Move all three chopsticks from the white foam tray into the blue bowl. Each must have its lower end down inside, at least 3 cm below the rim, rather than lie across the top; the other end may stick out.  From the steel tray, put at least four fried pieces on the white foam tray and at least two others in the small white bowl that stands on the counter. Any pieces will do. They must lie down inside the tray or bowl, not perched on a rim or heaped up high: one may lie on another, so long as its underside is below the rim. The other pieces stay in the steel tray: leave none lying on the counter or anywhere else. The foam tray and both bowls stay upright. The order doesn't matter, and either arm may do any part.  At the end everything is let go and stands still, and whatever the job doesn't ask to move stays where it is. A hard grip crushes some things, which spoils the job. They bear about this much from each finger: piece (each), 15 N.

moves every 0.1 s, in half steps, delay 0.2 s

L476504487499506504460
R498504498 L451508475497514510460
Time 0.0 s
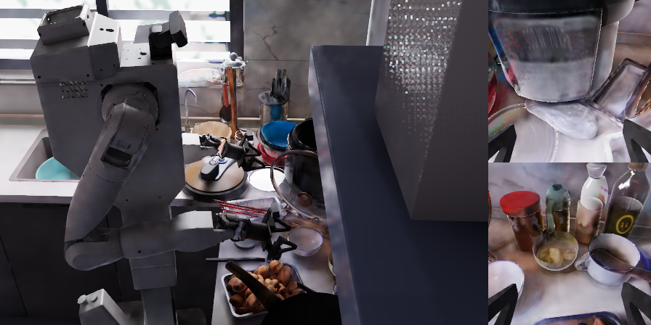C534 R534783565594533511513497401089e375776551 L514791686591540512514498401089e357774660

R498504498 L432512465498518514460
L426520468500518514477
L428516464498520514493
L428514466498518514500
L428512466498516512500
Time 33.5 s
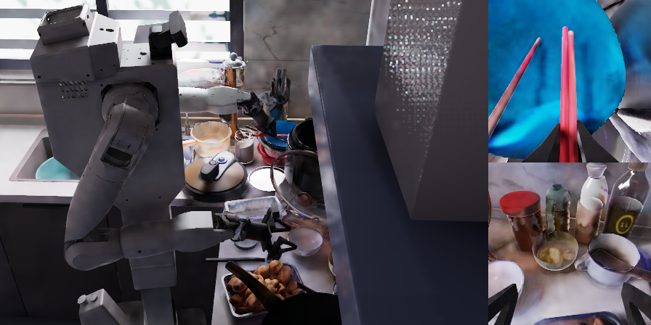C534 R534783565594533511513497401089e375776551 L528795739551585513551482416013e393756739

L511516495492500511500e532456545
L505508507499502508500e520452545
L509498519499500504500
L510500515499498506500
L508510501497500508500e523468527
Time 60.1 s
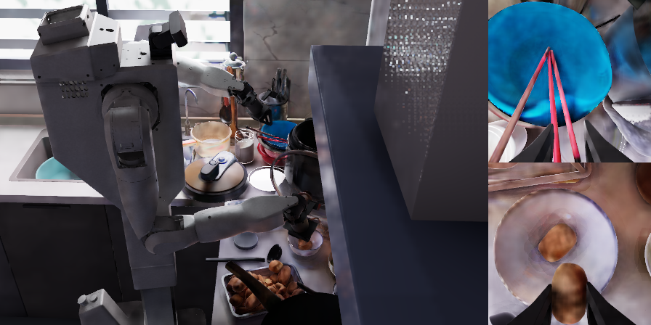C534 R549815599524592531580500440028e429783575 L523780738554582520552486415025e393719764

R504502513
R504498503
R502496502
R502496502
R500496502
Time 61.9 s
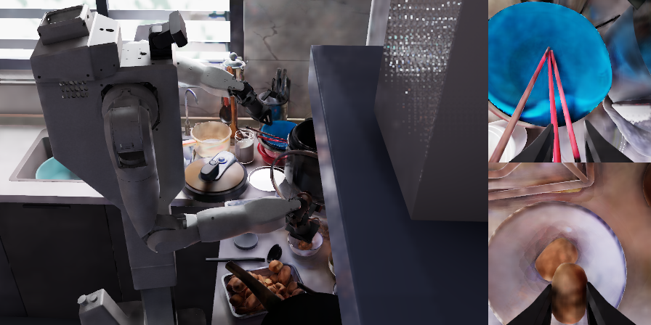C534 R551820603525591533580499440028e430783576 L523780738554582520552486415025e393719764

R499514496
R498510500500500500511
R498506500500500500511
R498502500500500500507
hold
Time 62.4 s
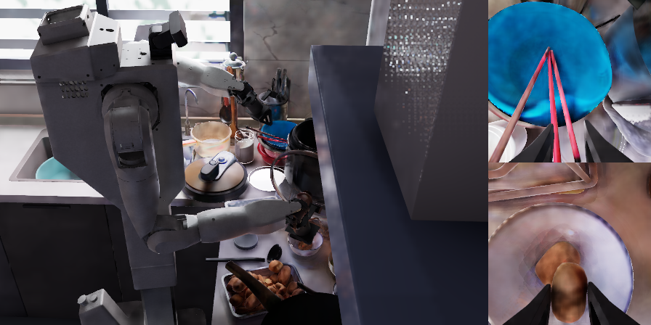C534 R551822603525591533580500440034e430783576 L523780738554582520552486415025e393719764

hold
hold
hold
hold
hold
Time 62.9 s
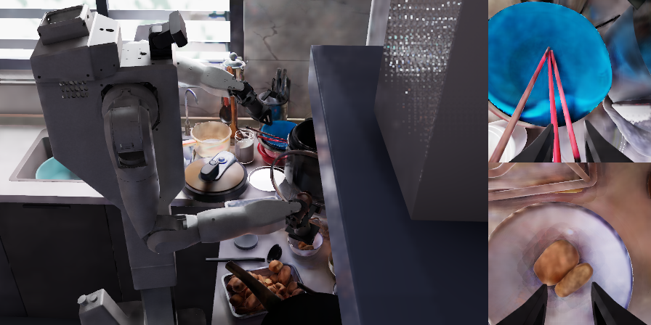C534 R551822603525591533580500440037e430783575 L523780738554582520552486415025e393719764

hold
R500494500
R500486500
R497458494
R494434487498498500500
R495428477496500499495
R496438473498500500495
R500464482
R503486492
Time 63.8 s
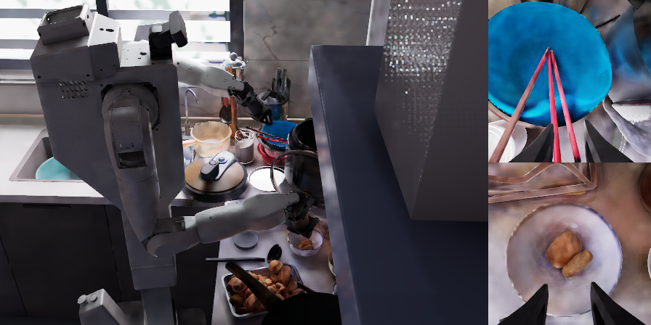C534 R549812601523591534581501441035e431784572 L523780738554582520552486415025e393719764

hold
hold
hold
Re498500502
R500498500500500498500e498500498
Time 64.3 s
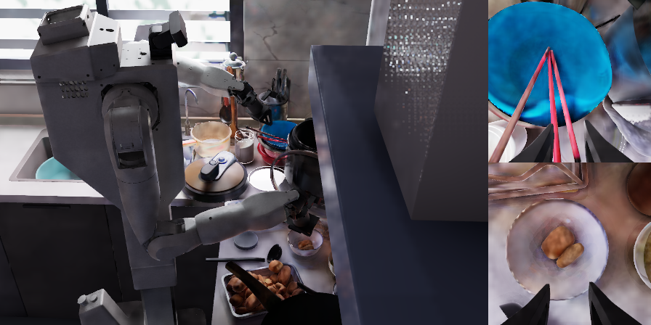C534 R549808599524591533581500441033e431784568 L523780738554582520552486415025e393719764

R502498498e499502492
R505498495501500496500e500502484
R505498493499500494500e499502478
R506496485499498494500e500502470
R506496483501498494500e501502464
R508496483499498494500e501502460
R506496483499498494500e502500456
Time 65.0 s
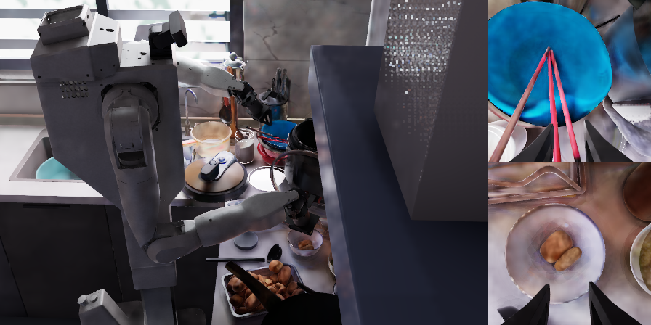C534 R550807599527590534581498442033e432784565 L523780738554582520552486415025e393719764

R507494481499498492500e500500452
R507494477499498492500e499498447
R505494476499496492500e500498443
R505494478501496492500e500496441
R503494478501498492500e498494437
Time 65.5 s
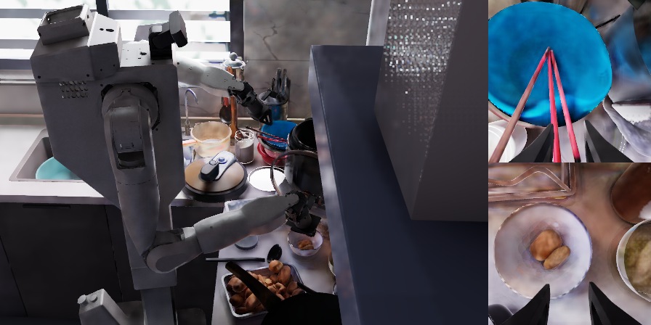C534 R552806596532588536582493444033e432784554 L523780738554582520552486415025e393719764

R501496476499498492500e499492435
R499496474499496494500e499490433
R498496473499496494500e501486432
R498496471e500484427
R494498471501498496500e500482425
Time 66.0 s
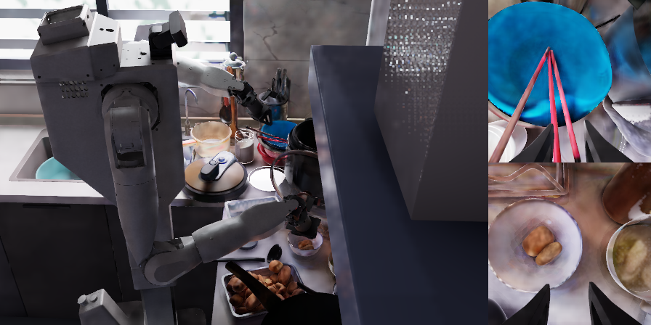C534 R553805592536585538583489446033e432782539 L523780738554582520552486415025e393719764

R494498471e500478425
R490498468e500476425
R488500470500498498500e500472427
R488500468e498470427
R484504466e500466425
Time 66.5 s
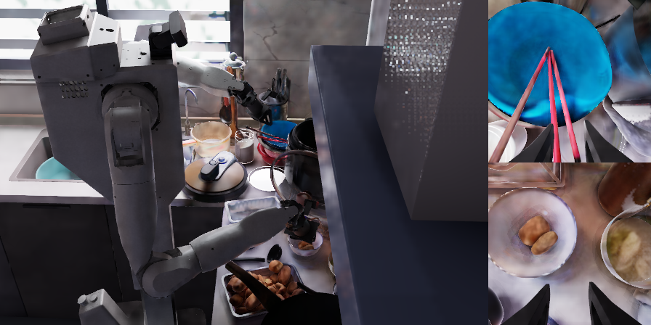C534 R551804587538584540584488446033e433778522 L523780738554582520552486415025e393719764

R482504467e502464428
R482502465498500502500e501462430
R481504463497502504500e503460432
R481504461497502506500e503456432
R477506461497502506500e503454434
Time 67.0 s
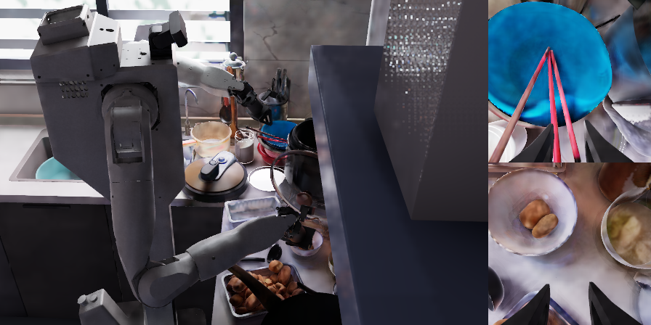C534 R547805580537584541584489446033e433770505 L523780738554582520552486415025e393719764

R478506457495504505500e501452436
R476508456495504505500e500452439
R475508458495504505500e502452444
R475508458495504507500e501450446
R473506458495504507500e503450448
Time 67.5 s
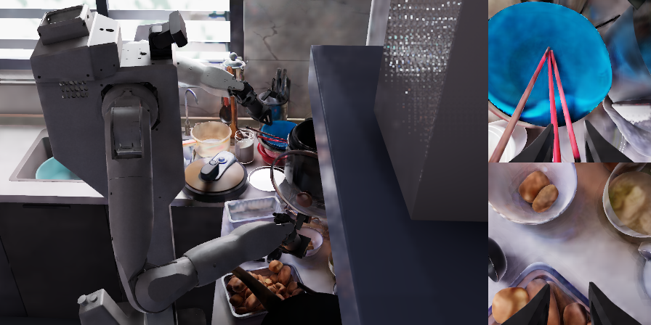C534 R541807572534586538582493444033e433759490 L523780738554582520552486415025e393719764

R476504454493504507500e502450452
R474506456493504507500e502450456
R475506458493506507500e502450458
R473506458493506507500e501452462
R475504458493506507500e503454464
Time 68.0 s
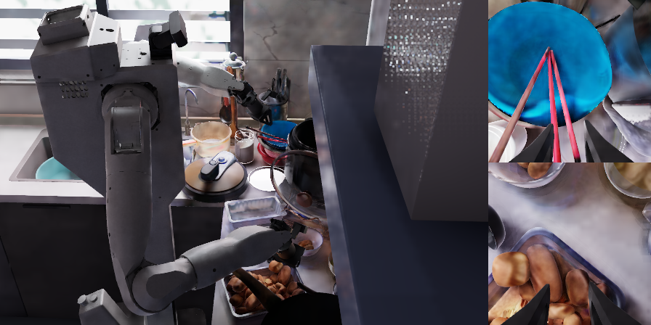C534 R535809562529590533580496440033e434747479 L523780738554582520552486415025e393719764

R477504461493506507500e502456468
R477504463495504507500e502458472
R480502465495504507500e501462474
R480502467493504507500e503464478
R483500474495504505500e503468480
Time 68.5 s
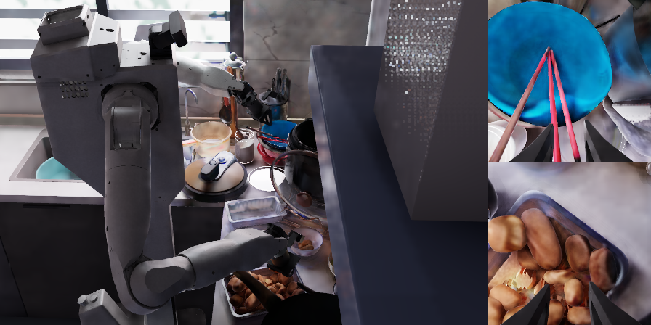C534 R529811553524593528577499436033e434737471 L523780738554582520552486415025e393719764

R487498478496504503500e500472484
R489498478e500476486
R488500484497502504500e499480490
R489502488e501486492
R497500494e501492496
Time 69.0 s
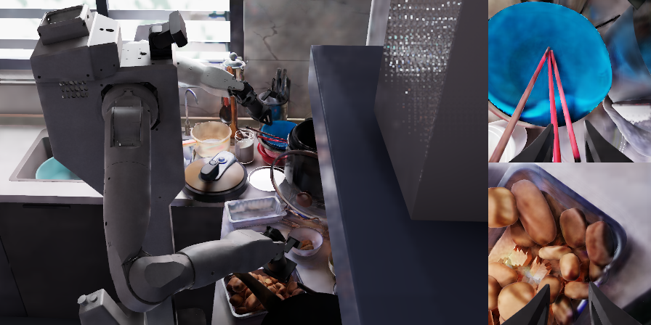C534 R525812547521595523575500434033e434731467 L523780738554582520552486415025e393719764

R501498496e500496498
hold
hold
hold
hold
hold
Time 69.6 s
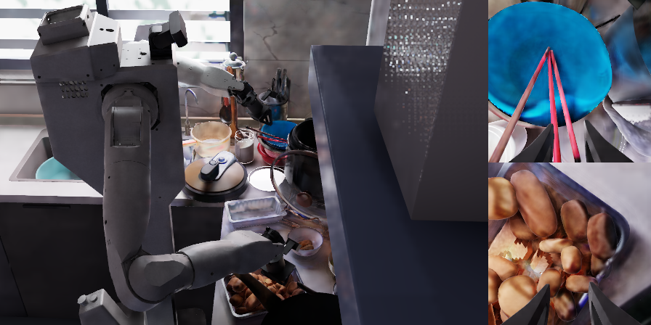C534 R524812546520595522575500433033e434729466 L523780738554582520552486415025e393719764

R502504500
R502512500
R502510502
R504512501e519486496
R506512503e525484495
R512508500
R523502491
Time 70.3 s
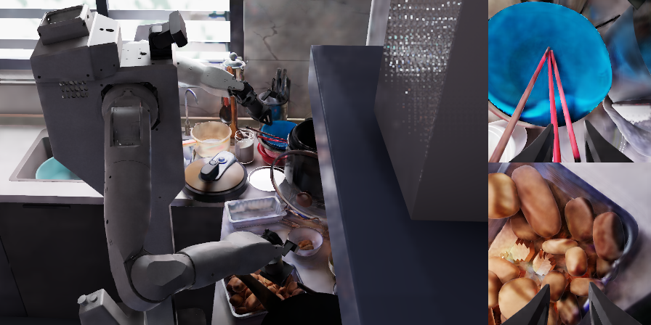C534 R522815547518596523575502434033e435729466 L523780738554582520552486415025e393719764

R517508496
R508514501e518494500
R504518503e520490501
R512506502
R523500495
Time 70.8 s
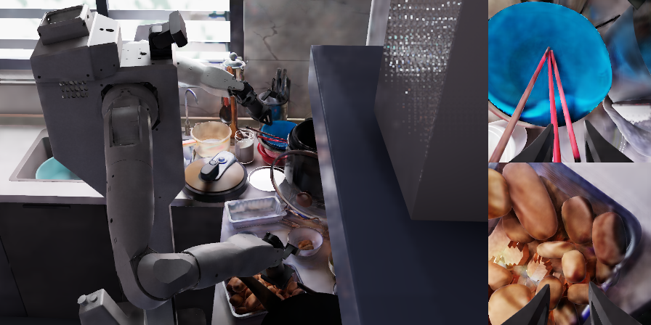C534 R523819547518596523575501434033e438728466 L523780738554582520552486415025e393719764

R514508498
R508514501
R506514503e518494500
R503514504e520492501
R514506502
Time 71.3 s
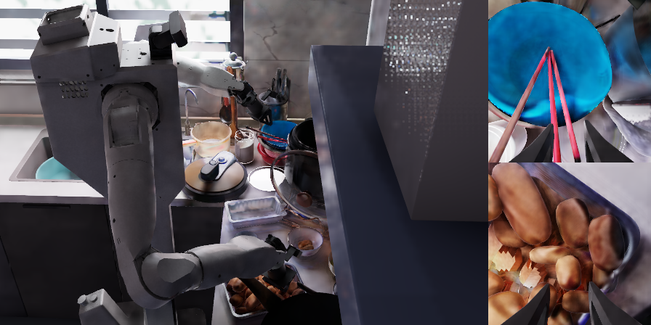C534 R525821547519596522575500433033e440728467 L523780738554582520552486415025e393719764

R515508496
R508512499
R504514503
R503516506e518498504
R503512506e520492503
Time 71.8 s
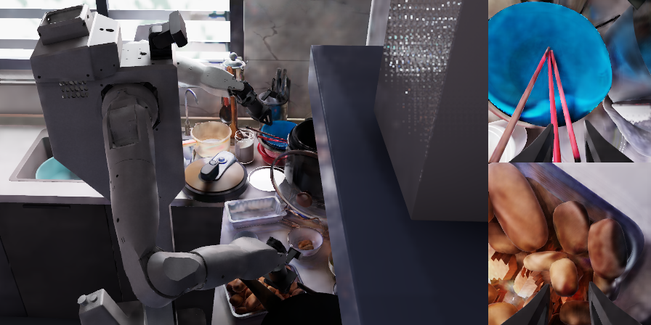C534 R526823547520596522574500433033e443728467 L523780738554582520552486415025e393719764

R500500500
R500500500
R498504498
R498502502
hold
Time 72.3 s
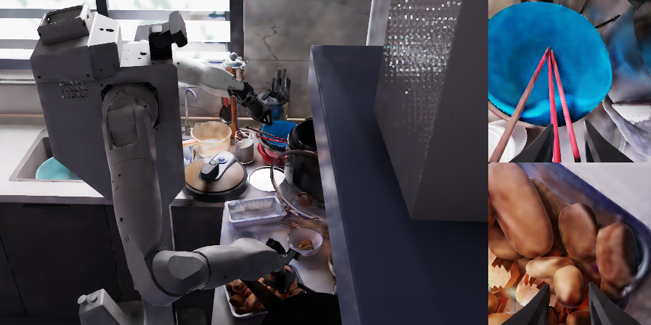C534 R526825549520595522575500433033e445727468 L523780738554582520552486415025e393719764

hold
R497502504502498502486
R497502504500498502486
R502500500500498500494
hold
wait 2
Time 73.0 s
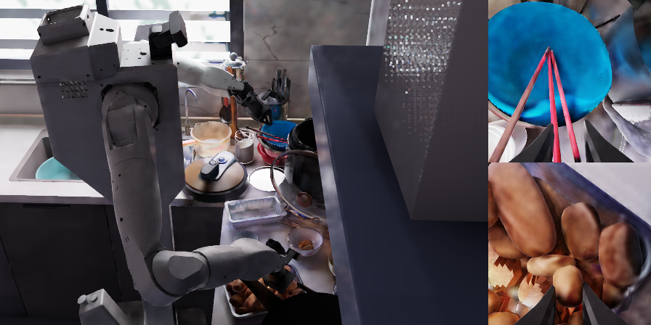C534 R525825549519595523575501434021e445727468 L523780738554582520552486415025e393719764

hold
hold
R500492500
R502482502
R506468503
R508458503
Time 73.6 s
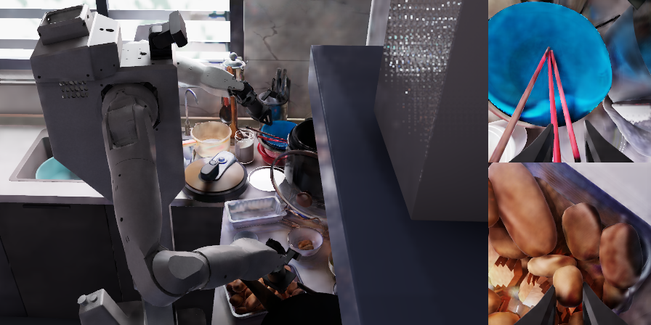C534 R525825549519596523575501434021e445727468 L523780738554582520552486415025e393719764

R506438527502498498500e517474492
R501424553e523480497
R498440574503496494500
R500470579503496492500
R487494583505494495500
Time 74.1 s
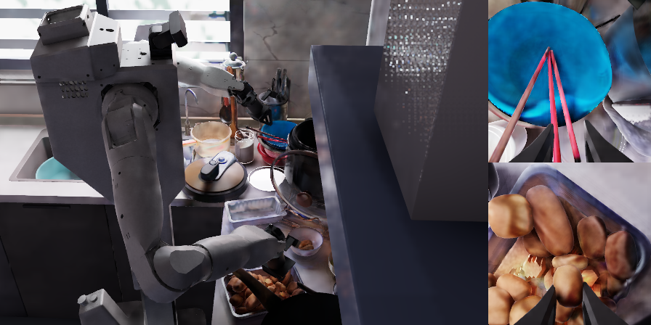C534 R525813555519596523576501435021e447723467 L523780738554582520552486415025e393719764

R481502584504494499500e527532528
R483500582503496496500e532528529
R497490582503496494500
R507480586505494491500
R493490584505494493500
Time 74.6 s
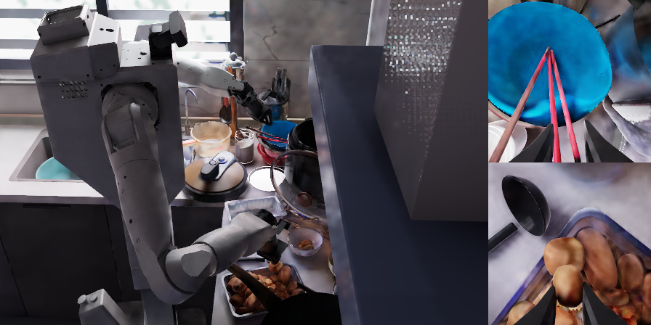C534 R521813573521595525578499438021e452731472 L523780738554582520552486415025e393719764

R487496581503496494500e536526535
R483500580503496496500e542520536
R491492586505494495500
R510478588506496489500
R496488586505496493500
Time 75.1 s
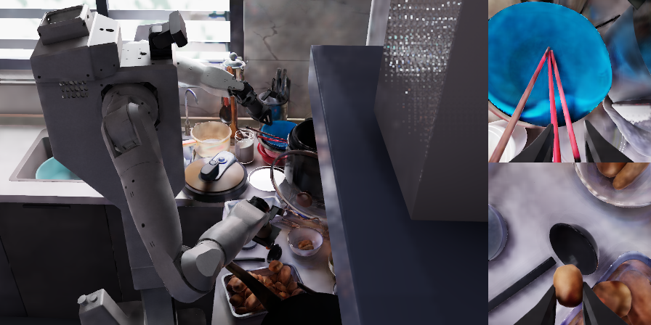C534 R518813591524593527581497441021e459739481 L523780738554582520552486415025e393719764

R485496585504494497500e543520544
R483500580503494496500e551510543
R495492582503496494500e552512549
R515480581504498488500
R503486583505496493500
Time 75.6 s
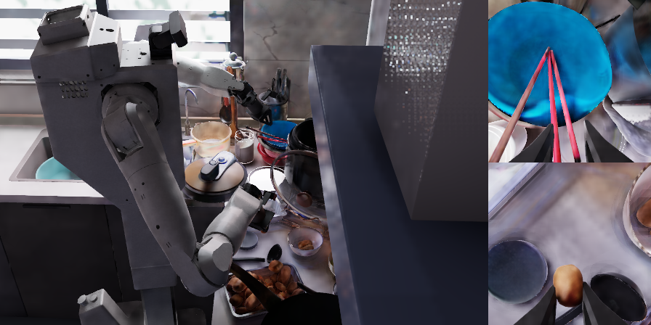C534 R514813610527592530583494444021e467746492 L523780738554582520552486415025e393719764

R485496583504494497500e539516554
R483502578503496496500e545508554
R496492578505496495500
R511482582506498489500
R495492580503496492500e540508562
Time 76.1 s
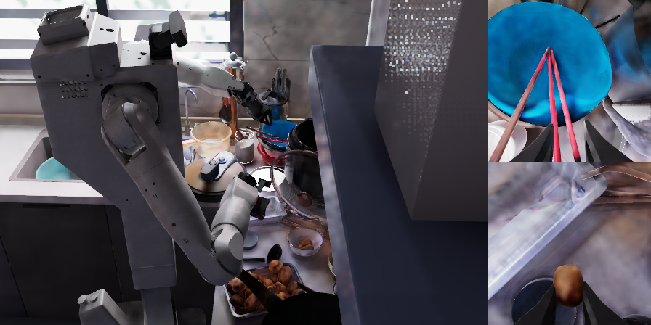C534 R512812629530590533585491447021e476750505 L523780738554582520552486415025e393719764

R485498581503494496500e546500565
R492502578504494497500
R511500570505500491500
R501512555e529500552
R488516545500498498500e531492542
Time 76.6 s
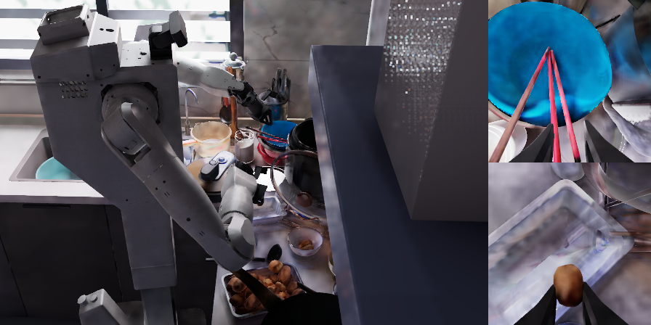C534 R512812647534587537586488450021e484753519 L523780738554582520552486415025e393719764

R498504530
R515496524
R508508515
R502516512
R501514510e509498511
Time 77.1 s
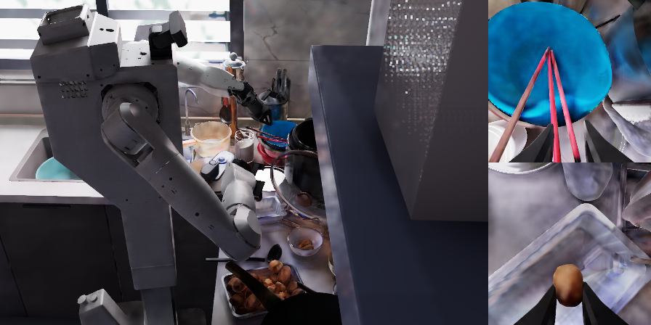C534 R510815656535586538586487451021e488753528 L523780738554582520552486415025e393719764

R496514512e509496511
R497506510
R505502511
R505506511
R501506508
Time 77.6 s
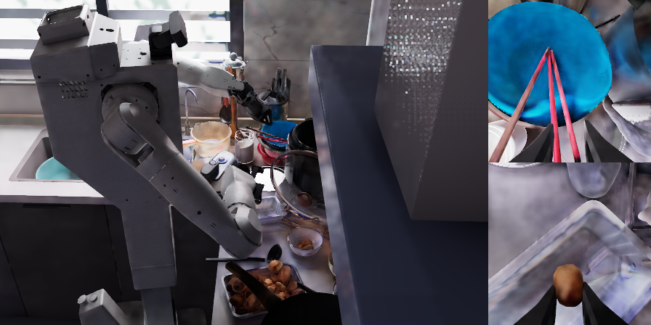C534 R509819657535586537586486451021e488753530 L523780738554582520552486415025e393719764

R501500506
R499498504
hold
hold
R502498502
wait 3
R504512503
R505524505
R505532505
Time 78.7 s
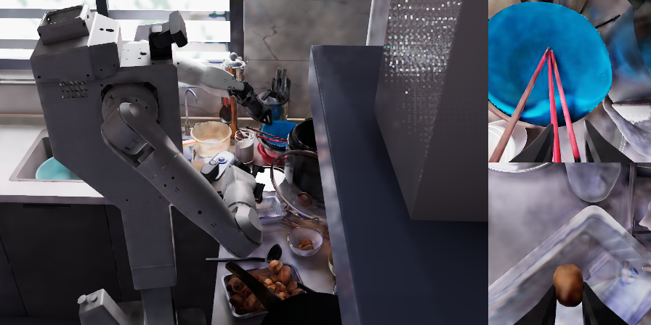C534 R510820658536586537586486450021e489754532 L523780738554582520552486415025e393719764

R503532504
R503526504
R501522504
R500512502e488512502
R498512502e484514500
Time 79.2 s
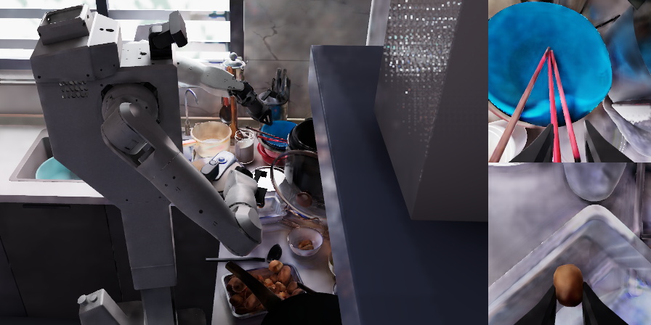C534 R512826660536586537585486450021e488755534 L523780738554582520552486415025e393719764

R494516499
R498520498
R500510500
R498508500
R496510499
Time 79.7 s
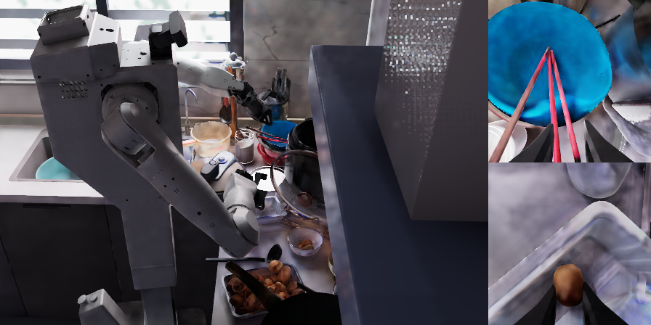C534 R513829660536586537585486450021e486757535 L523780738554582520552486415025e393719764

R498508500500498502511
R498506500500500502511
R498502500500500500507e492506499
hold
R496502497
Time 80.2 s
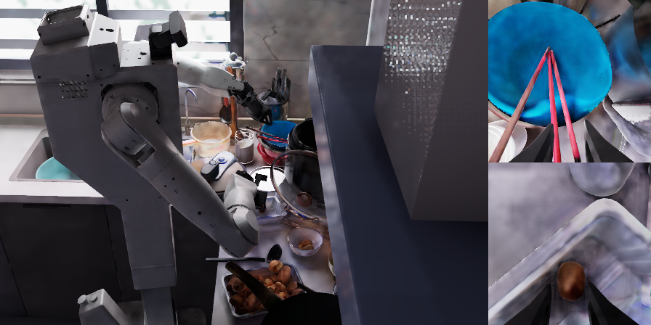C534 R512831660535586537586486450031e486757535 L523780738554582520552486415025e393719764

R496502497
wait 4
R500492500
R500484500
R498458500
R498436498
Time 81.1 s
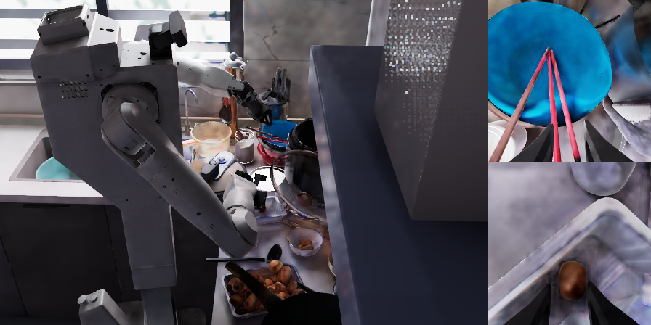C534 R512830660535586537586486450031e486757535 L523780738554582520552486415025e393719764

R499416480500502500500
R501406460500504500500
R506438438500508502510
R510478423497510504510e511462435
R513496415495510505506e511456435
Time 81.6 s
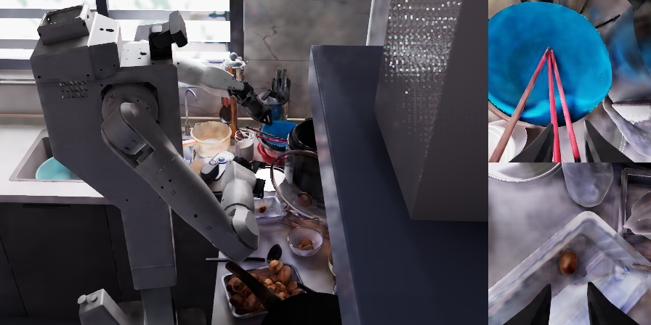C534 R510812657535586538585488449033e486755529 L523780738554582520552486415025e393719764

R511496447497506504500
R519486452500508500500
R510490443500508502500
R504494428499510506500e498462441
R510502443497508504500e506466458
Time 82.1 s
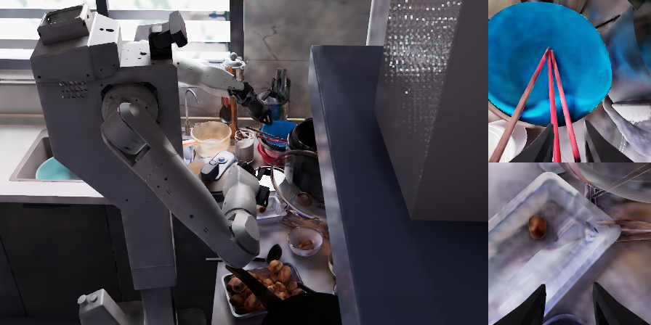C534 R512811641533588533582490444040e487748516 L523780738554582520552486415025e393719764

R518496444496508501500
R516488442498510502500
R508492428499510504500
R510500443498508502500
R512500441498508502500
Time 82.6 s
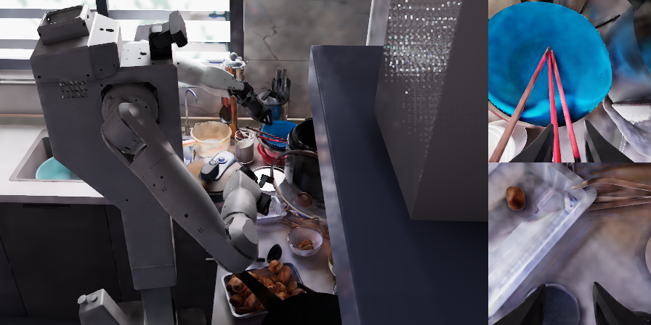C534 R512810627531590530579493439040e485742505 L523780738554582520552486415025e393719764

R508494441499508504500e488466454
R506492428499510506500e483460447
R514494443498508502500
R513496445498508502500
R508496441499510504500
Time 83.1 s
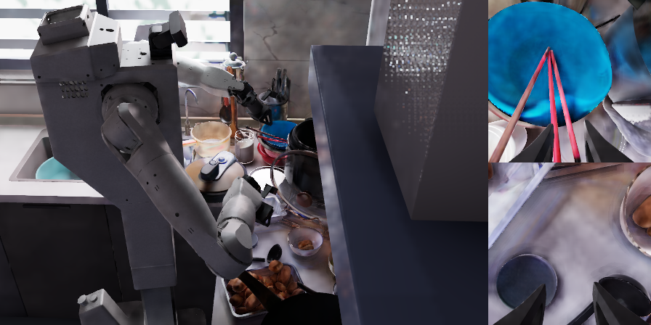C534 R514810611530592526575494434040e481735494 L523780738554582520552486415025e393719764

R508494428499510504500
R510496443498508502500
R510496443498508502500
R508494441499508504500
R510492429499510506500
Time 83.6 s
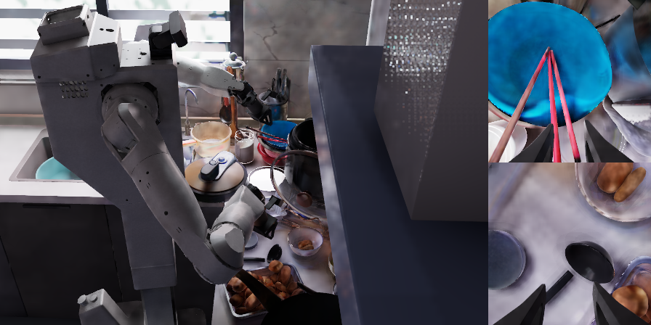C534 R516810597528593522570495429040e475728484 L523780738554582520552486415025e393719764

R514496443496510501500
R511496445496508501500
R506494442499508504500
R508492426499510506500
R512496439496510501500
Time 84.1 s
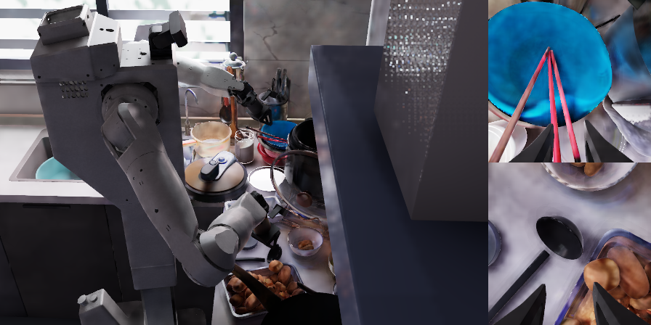C534 R516809584526595520566498425040e470722476 L523780738554582520552486415025e393719764

R512496443498508502500
R508496443499508504500
R510494425497510504500
R512494439496508501500
R510496443498508502500
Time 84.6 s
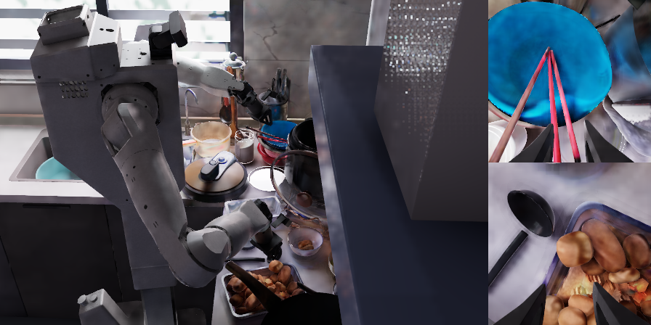C534 R517808571523596518561500421040e463715470 L523780738554582520552486415025e393719764

R508496439497510504500
R510494425497510506500
R512496441496508501500
R514498441496508501500
R509502447497508504500
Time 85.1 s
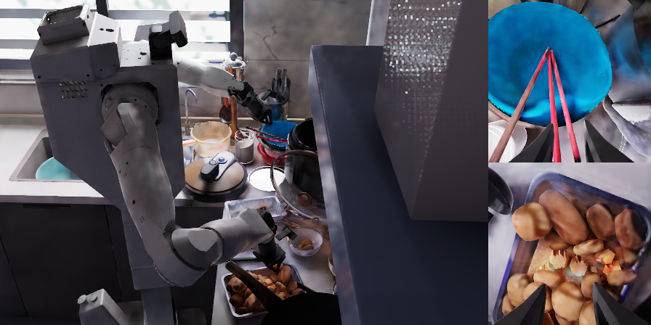C534 R518807555520597514555501417040e457708464 L523780738554582520552486415025e393719764

R509502447498508502500
R511502447498508502500
R507500461
R507508477
R508516489
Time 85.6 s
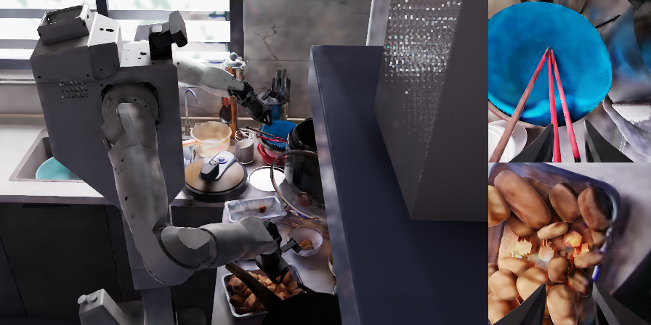C534 R520808544518598512551501414040e452704461 L523780738554582520552486415025e393719764

R506518489498502500500
R504516497
R500518498
R503514496
R503512496
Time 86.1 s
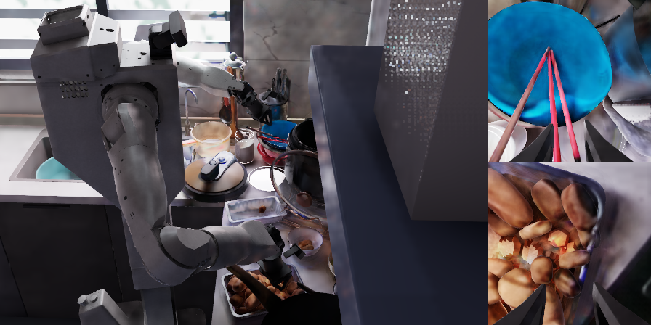C534 R522811540518598511550500413040e452704461 L523780738554582520552486415025e393719764

R503512496
R503512496
R500508498
hold
hold
